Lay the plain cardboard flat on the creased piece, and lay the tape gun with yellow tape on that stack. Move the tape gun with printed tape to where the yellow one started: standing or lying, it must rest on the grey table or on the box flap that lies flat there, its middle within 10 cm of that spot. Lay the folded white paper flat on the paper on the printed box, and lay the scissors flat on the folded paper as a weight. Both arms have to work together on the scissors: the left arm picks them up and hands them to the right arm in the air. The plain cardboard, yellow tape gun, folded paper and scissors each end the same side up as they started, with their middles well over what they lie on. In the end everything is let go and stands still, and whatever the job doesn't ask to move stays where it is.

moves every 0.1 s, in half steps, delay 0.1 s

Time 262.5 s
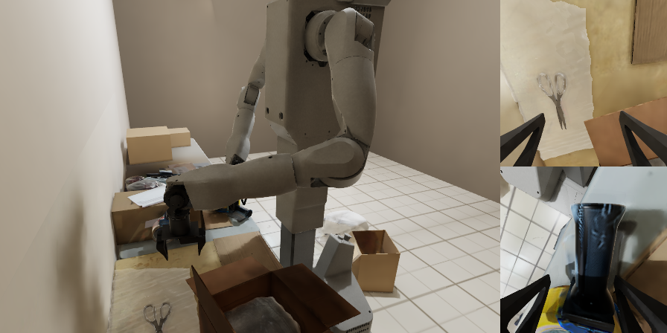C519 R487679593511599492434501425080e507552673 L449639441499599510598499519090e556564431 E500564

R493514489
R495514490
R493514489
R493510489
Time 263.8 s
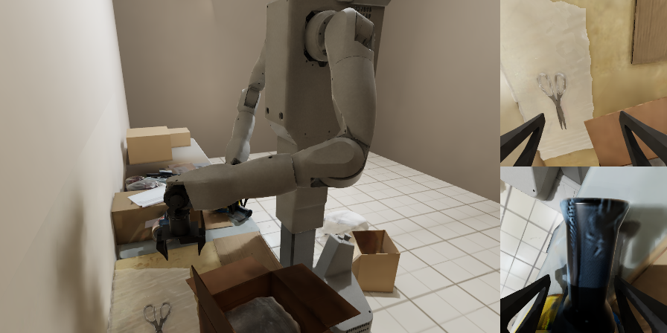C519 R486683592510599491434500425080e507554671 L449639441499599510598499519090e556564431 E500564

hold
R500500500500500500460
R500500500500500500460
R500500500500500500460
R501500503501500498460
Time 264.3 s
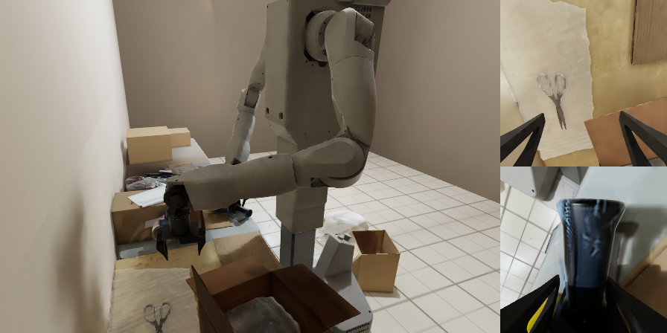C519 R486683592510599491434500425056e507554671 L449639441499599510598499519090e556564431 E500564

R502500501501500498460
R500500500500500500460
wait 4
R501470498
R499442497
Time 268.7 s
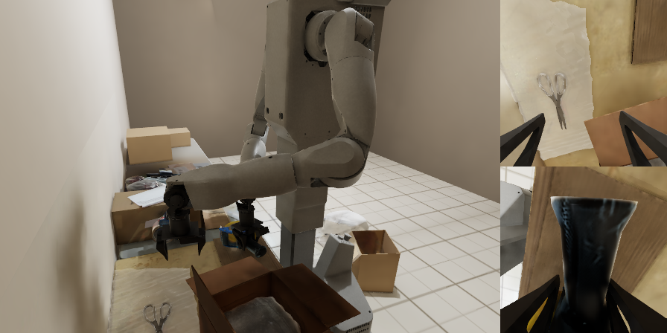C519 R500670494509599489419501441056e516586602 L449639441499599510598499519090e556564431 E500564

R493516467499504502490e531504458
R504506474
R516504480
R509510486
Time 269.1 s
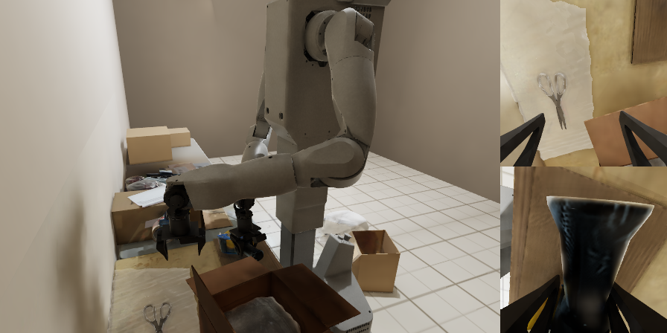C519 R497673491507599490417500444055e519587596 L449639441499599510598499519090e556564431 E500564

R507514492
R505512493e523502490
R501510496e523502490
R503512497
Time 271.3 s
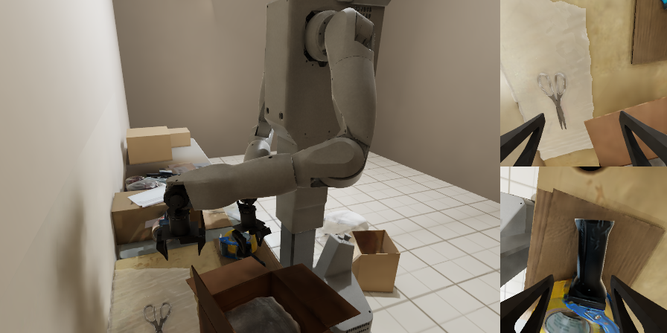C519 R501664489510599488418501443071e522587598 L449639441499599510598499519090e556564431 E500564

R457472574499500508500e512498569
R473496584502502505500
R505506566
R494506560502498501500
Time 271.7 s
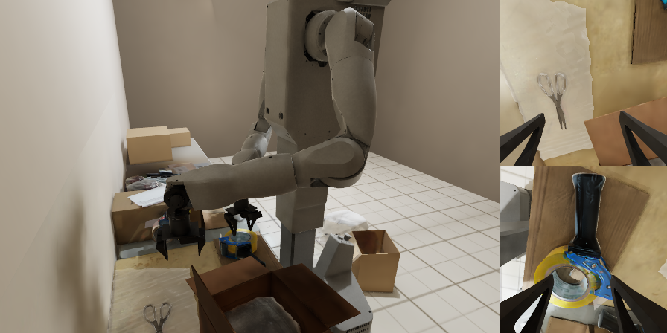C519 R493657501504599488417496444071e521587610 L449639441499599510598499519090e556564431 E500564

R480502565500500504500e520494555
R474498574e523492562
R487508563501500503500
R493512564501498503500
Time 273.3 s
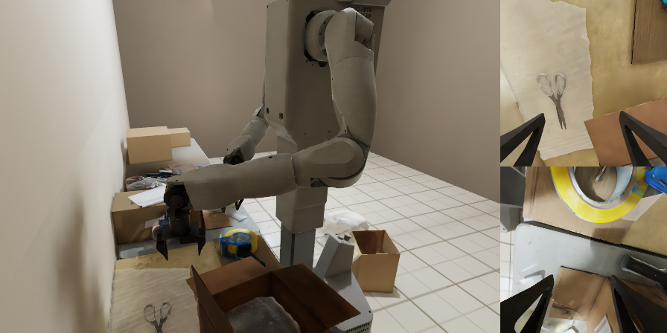C519 R478658547494599486418487444071e527575648 L449639441499599510598499519090e556564431 E500564

R482502566500500504500
R479502573
R487504563501498503500
R485504563
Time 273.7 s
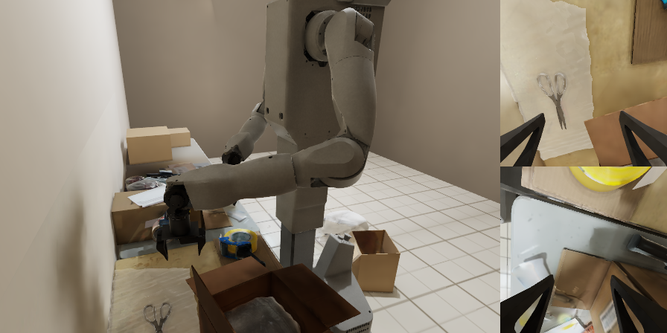C519 R474658558491599486419485444071e527570657 L449639441499599510598499519090e556564431 E500564

R482500566500500504500
R482502575
R487502562503498503500
R484502560502498505500
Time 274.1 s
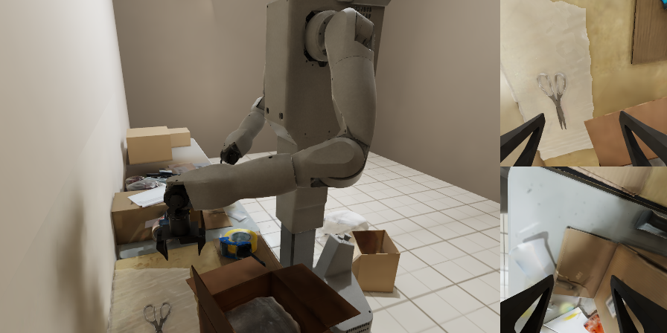C519 R470658570489598486419483444071e528565665 L449639441499599510598499519090e556564431 E500564

R480500565
R484502575499500502500
R487502563
R482504564503500503500
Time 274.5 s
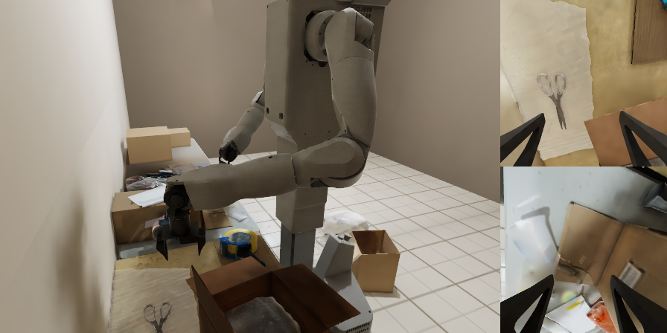C519 R466658582486598485420480444071e528558672 L449639441499599510598499519090e556564431 E500564

R480504565500498504500
R482506576
R485506567504500501500
R476506564503500503500
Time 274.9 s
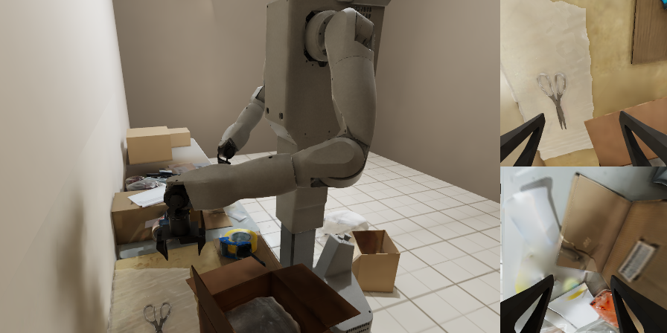C519 R462658593483597484420477444071e527552678 L449639441499599510598499519090e556564431 E500564

R474506563500500504500
R472508573
R480506563
R471504560503500503500
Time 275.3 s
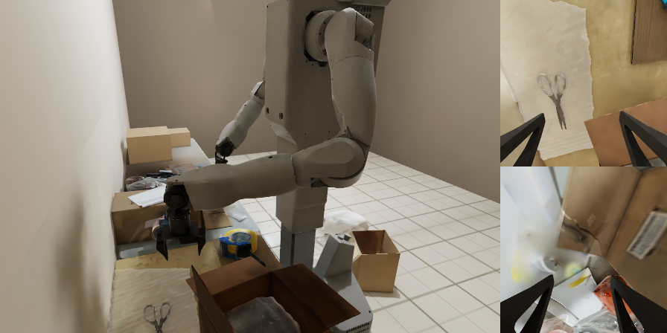C519 R457659604481597484421476444071e526547682 L449639441499599510598499519090e556564431 E500564

R465506557499500504500
R461508569499500504500
R474508558e484474515
R469506554
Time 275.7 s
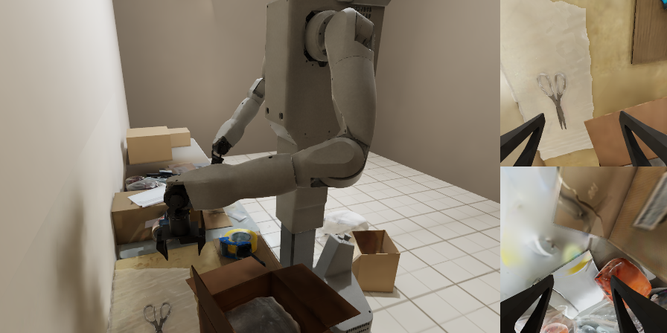C519 R450660614478596483421473445071e524543684 L449639441499599510598499519090e556564431 E500564

R458506555501498503500
R446506563500500506500
R456502548
R454502547
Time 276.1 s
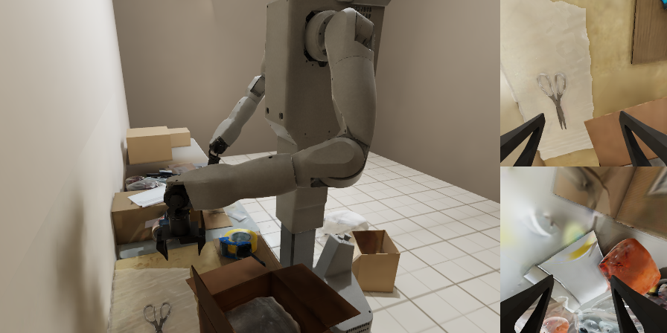C519 R444662624477596483422472444071e522541686 L449639441499599510598499519090e556564431 E500564

R447506549499500502500
R438508556499500504500
R454504542
R453502540499500504500
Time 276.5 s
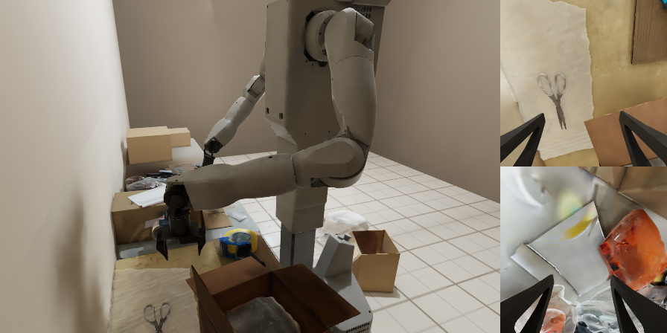C519 R436664634477596483422471444071e519541685 L449639441499599510598499519090e556564431 E500564

R448504542
R438508558500502504500
R450504541
R454510532
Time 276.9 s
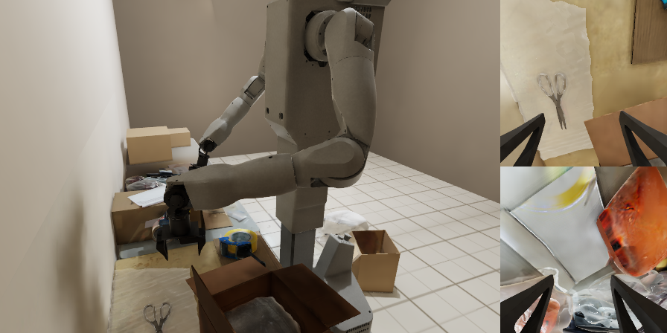C519 R426665643475595482423469445071e516542684 L449639441499599510598499519090e556564431 E500564

R451516533497500503500
R450518537
R456514531
R470506517
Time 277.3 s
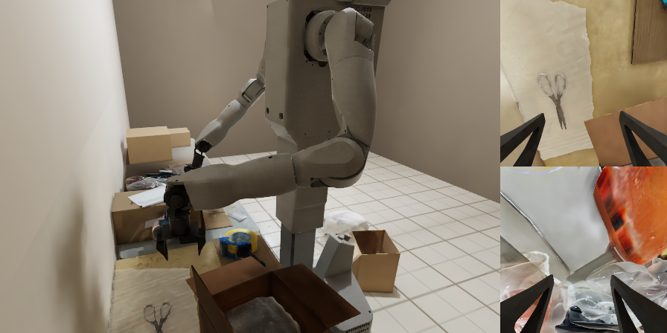C519 R418668650473595481423467445071e513546680 L449639441499599510598499519090e556564431 E500564

R476510506
R483518504
R484520503
R485516499
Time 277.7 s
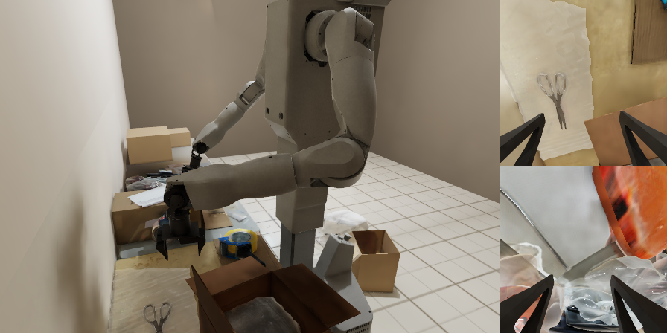C519 R415671652473594481423467445071e511549677 L449639441499599510598499519090e556564431 E500564

R485512501
R484510503
R486508503
R487510501
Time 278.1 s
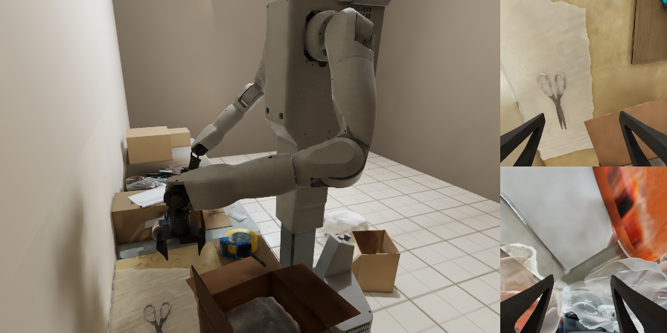C519 R413674652473594481423467445071e509552674 L449639441499599510598499519090e556564431 E500564

R489508500
R492502499
R496498499
R496498500
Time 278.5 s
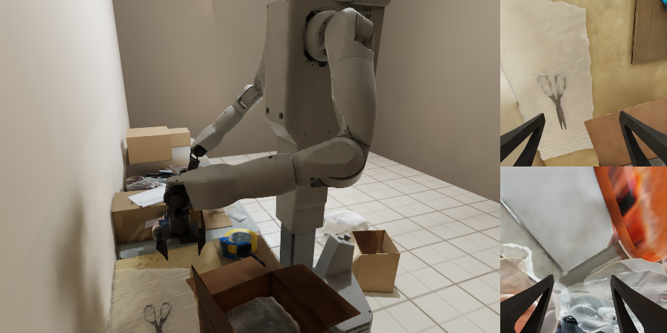C519 R412676652473594481423467446071e508553673 L449639441499599510598499519090e556564431 E500564

R496498500
R496498500
hold
hold
hold
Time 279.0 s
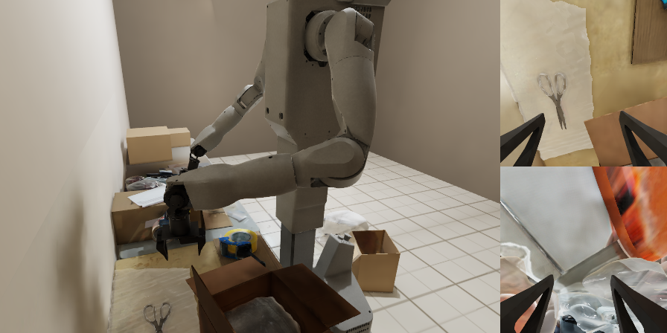C519 R411675652473594481423467445071e508553673 L449639441499599510598499519090e556564431 E500564

hold
hold
R501504498499500502460
R500510496499500502460
R503514493500500500473
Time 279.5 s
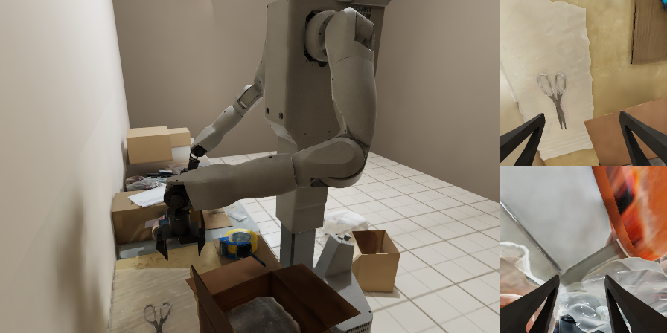C519 R411676653472594481424466445046e508553672 L449639441499599510598499519090e556564431 E500564

R502514488498500499494
R501512487
R499514491
R499514491
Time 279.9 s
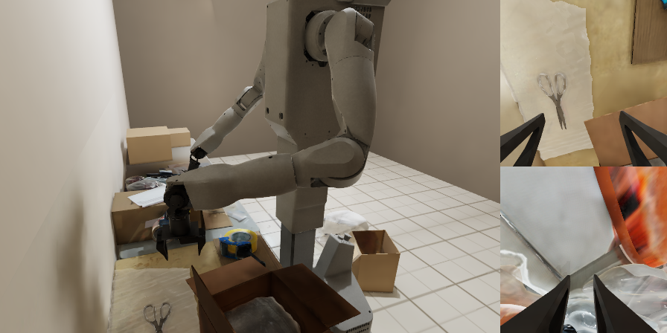C519 R411678651472594480424466445029e508555670 L449639441499599510598499519090e556564431 E500564

R499514491
R500512494
R501512496
R501512498
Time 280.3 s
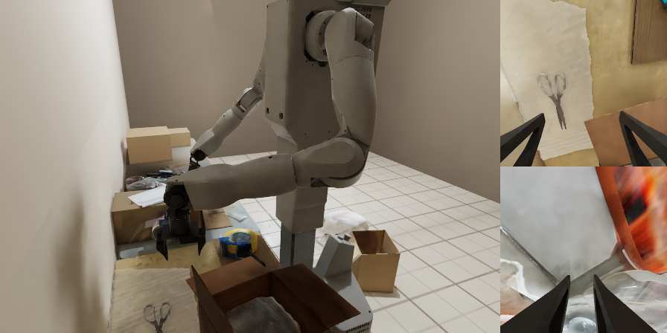C519 R411681650472594480424466445029e507557668 L449639441499599510598499519090e556564431 E500564

R499512497
R499512497
R499512497
R499512497
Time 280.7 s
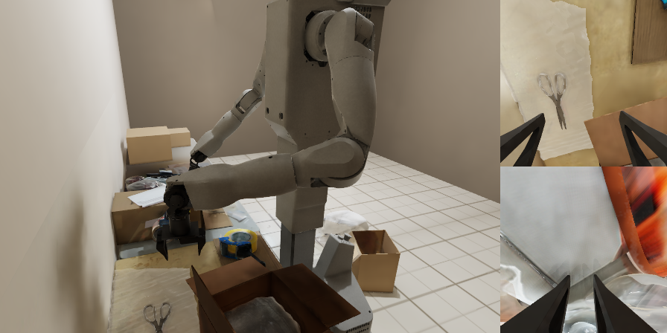C519 R411683650472594480424466445029e507558666 L449639441499599510598499519090e556564431 E500564

R501512496
R500512496
R500500500
R500500500
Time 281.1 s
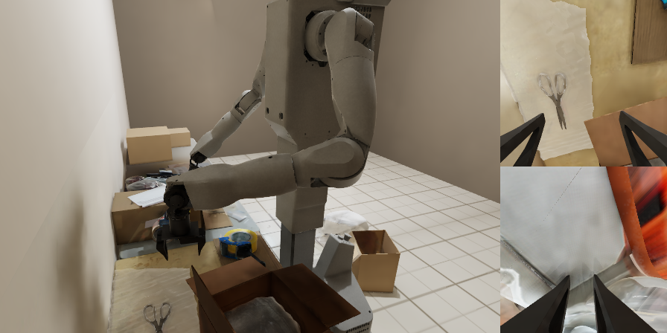C519 R411684651473594479424466445029e506559665 L449639441499599510598499519090e556564431 E500564

R502500501
hold
hold
R504506500
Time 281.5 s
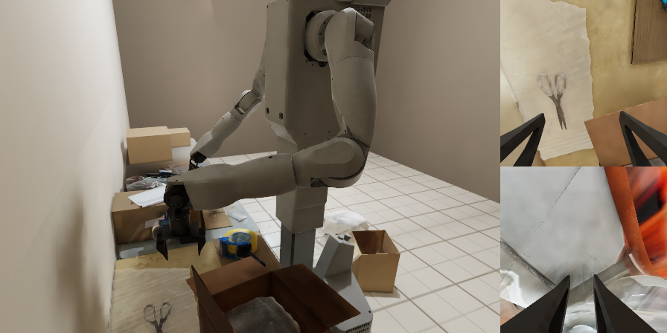C519 R411684651472594480424466445029e506559665 L449639441499599510598499519090e556564431 E500564

R510512497
R538510491
R567510482
R593512482
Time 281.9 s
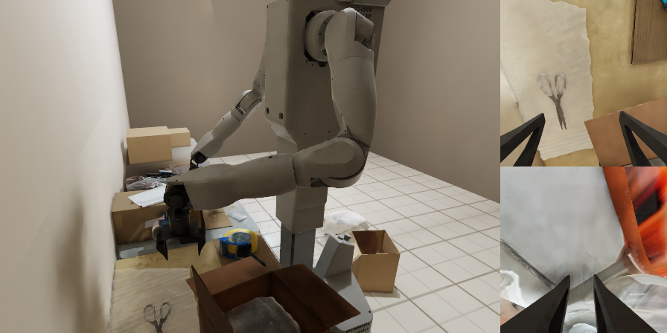C519 R412684650469593480424464446029e508559666 L449639441499599510598499519090e556564431 E500564

R599512488502498494500
R577512495503498493500
R577514493501498492500
R586512488500500494500
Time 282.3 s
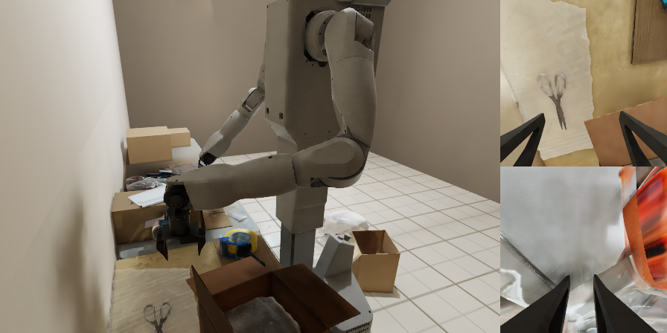C519 R423684646469593480425463446029e515556672 L449639441499599510598499519090e556564431 E500564

R578512491502498494500
R582514492502498494500
R590512489501498492500
R580514492501498492500
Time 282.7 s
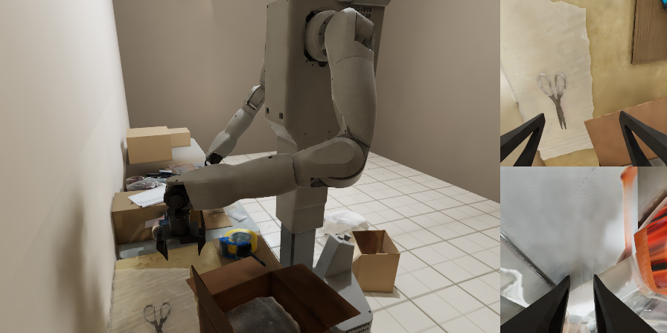C519 R433684644468593480425463446029e521553676 L449639441499599510598499519090e556564431 E500564

R577514495501498492500
R573514493500500494500
R578514493500500494500
R567514493501500492500
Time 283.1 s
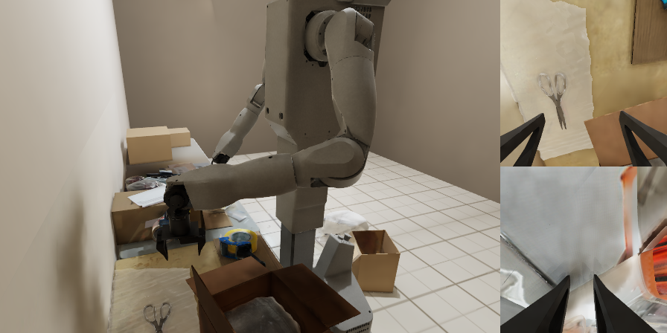C519 R442684641468592480425462446029e525551679 L449639441499599510598499519090e556564431 E500564

R562514495502498490500
R559514497501498492500
R556514498501498492500
R552514498501500492500
